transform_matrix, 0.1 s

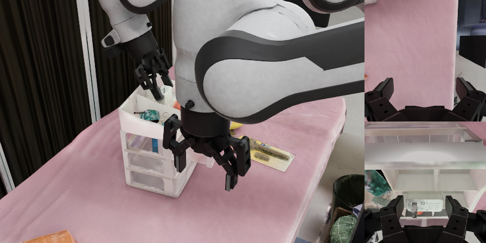R 611 -60 244, -43 -6 -90, 16 -99 -1, 58. L 332 246 309, -1 -1 -100, -100 1 1, 85. Camera 114 689 760, 42 -71 -57, -87 -50 -1
right matrix: 0.891 0.157 -0.426 0.611 0.144 -0.988 -0.062 -0.060 -0.431 -0.007 -0.902 0.244; gripper: 0.058
left matrix: -0.006 -1.000 -0.008 0.332 -1.000 0.006 -0.015 0.246 0.015 0.008 -1.000 0.309; gripper: 0.085

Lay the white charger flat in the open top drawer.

right matrix: 0.891 0.157 -0.426 0.611 0.145 -0.988 -0.062 -0.060 -0.431 -0.007 -0.902 0.244; gripper: 0.054
